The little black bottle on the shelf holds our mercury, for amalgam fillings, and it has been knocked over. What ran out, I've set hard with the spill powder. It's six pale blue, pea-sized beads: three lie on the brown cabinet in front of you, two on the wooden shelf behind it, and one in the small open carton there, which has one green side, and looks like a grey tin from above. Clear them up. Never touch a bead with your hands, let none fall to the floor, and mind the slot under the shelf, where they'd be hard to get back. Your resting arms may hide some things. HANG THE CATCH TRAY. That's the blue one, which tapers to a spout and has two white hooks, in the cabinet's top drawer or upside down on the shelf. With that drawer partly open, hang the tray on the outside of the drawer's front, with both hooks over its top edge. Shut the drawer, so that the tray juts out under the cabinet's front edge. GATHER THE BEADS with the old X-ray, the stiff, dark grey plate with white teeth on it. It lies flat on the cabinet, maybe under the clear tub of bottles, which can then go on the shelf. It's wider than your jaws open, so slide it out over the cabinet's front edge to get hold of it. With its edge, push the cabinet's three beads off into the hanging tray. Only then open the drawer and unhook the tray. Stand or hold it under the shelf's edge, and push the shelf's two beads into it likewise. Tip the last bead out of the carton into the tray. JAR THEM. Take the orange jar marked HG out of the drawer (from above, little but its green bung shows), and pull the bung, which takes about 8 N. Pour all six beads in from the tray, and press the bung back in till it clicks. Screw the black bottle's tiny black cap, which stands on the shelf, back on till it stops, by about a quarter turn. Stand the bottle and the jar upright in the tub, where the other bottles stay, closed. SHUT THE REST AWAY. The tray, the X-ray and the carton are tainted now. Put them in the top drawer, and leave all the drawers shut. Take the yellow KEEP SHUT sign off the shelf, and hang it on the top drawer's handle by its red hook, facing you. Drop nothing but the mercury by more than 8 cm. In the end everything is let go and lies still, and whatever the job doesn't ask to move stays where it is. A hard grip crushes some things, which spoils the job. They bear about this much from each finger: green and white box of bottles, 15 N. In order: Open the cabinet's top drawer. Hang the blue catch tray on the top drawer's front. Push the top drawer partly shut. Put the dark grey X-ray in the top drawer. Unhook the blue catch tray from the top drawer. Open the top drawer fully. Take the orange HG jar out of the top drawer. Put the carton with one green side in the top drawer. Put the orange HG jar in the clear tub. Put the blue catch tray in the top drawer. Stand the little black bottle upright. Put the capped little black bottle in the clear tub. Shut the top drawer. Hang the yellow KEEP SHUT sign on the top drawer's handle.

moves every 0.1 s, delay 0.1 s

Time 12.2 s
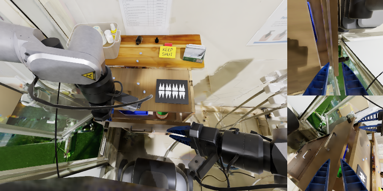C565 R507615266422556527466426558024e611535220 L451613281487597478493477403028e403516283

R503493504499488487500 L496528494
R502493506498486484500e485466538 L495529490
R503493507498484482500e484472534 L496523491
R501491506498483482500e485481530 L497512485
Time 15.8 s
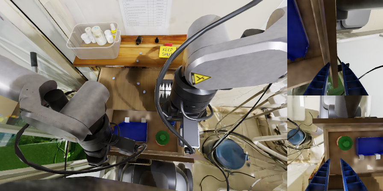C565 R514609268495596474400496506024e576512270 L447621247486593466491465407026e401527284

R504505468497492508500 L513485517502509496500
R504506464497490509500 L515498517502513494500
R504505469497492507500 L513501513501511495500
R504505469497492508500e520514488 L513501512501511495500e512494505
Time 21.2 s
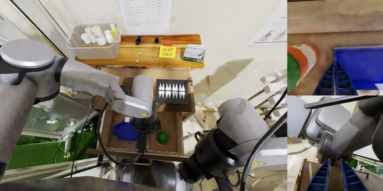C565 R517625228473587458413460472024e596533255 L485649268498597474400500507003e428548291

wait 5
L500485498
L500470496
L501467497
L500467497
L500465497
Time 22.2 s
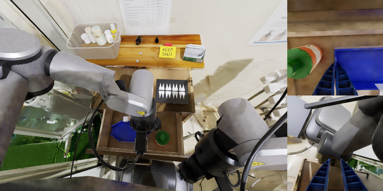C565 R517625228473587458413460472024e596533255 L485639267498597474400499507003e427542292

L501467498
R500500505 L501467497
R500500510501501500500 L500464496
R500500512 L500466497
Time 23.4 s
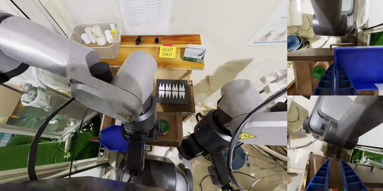C565 R519626245474590466409465478024e596530256 L485613258498597474400500507003e425526292

R500500533506505498500e499502501
R500499534506505498500e499503501
R500499535505507498500
R499500527504505499500
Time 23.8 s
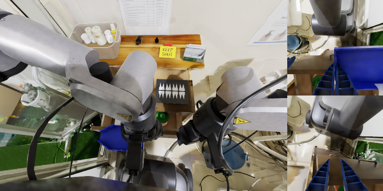C565 R520626258475593474406471483024e595530257 L484613258498597474400500507003e425525292

R500499524504503499500
R500499521503503498500
R501487515502502499500
R502477507 Le502494499
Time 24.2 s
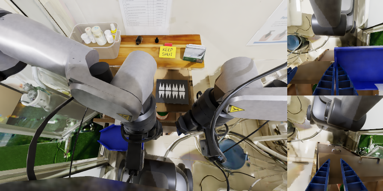C565 R520626265477595478405473486024e594530258 L484613258498597474400500507003e425525292

R503476501 Le502494499
R501487499
R500489499 L500505500
R501488498 L501509500
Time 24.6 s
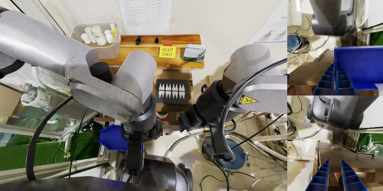C565 R522618267476595480404473487024e596525256 L484614259498597475400500507003e425523292

R501487499 L500510499
R501490499 L500508500
R500491499 L501507500
R500492499 L501507500
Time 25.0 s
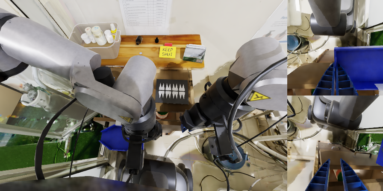C565 R522614267476595480404473487024e596523255 L484616258498597475400500508003e426525292

R500492499 L501507500
R500492499 L500507501
R500494499 L501505501
R500497499 L501503500
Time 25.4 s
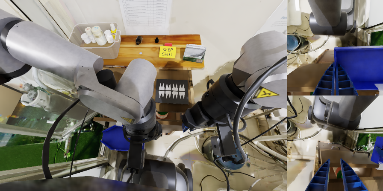C565 R522611267476595480404473487024e597521254 L484619259498597475400500507003e426527292

Re501504500
R499499498e501504500
R498500498
hold
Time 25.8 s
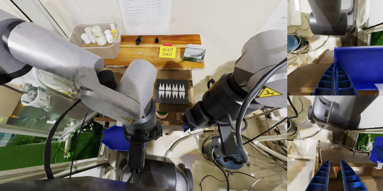C565 R523611267476595480405473487024e597521254 L484620258498597474400500507003e426527292

hold
hold
hold
hold
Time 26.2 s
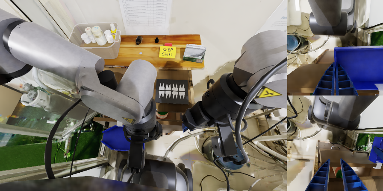C565 R522611266476595480405473487024e597522254 L484620258498597474400500507003e427527292

hold
R499497515502502499532 L502502502
R498495530504505499532 L505505505
R497493539506507499519 L506506505
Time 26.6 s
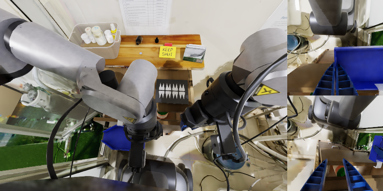C565 R522610270477595481404474488044e596522255 L485620259498597475400500507003e427527292

R499495527504505499500 L504504503
R498494527504505499500 L502502504
R498493534504507498500 L501501506
R497492540506507498500 L501501506
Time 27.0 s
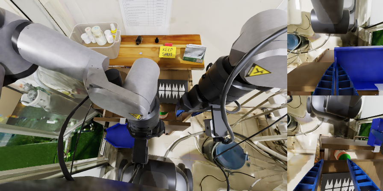C565 R522608282477597489403477495055e594521257 L487622261498597475400500507003e428528293

R498494528504505499500 L500500504
R498494526504505499500e494503506 L500503503
R498494533505506499500 L500506503
R496493538505507499500 L501508504
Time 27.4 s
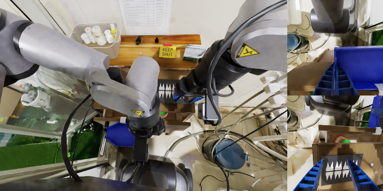C565 R521606294479598497402479501055e591521261 L487622262498597474400500507003e429529293

R499495526503506499500 L500506503
R497497527503504499500 L500505503
R496499533504505499500 L500507503
R494499539504505499500 L501508504
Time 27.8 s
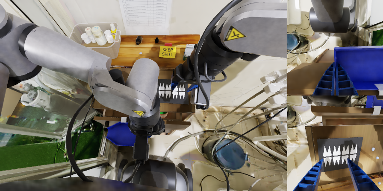C565 R520605306481598503402480507055e587522264 L487624263498597474400500507003e429530293

R496499526503504499500 L501506503
R494505524 L501503508
R491511528 L502502514
R489513532 L503502518
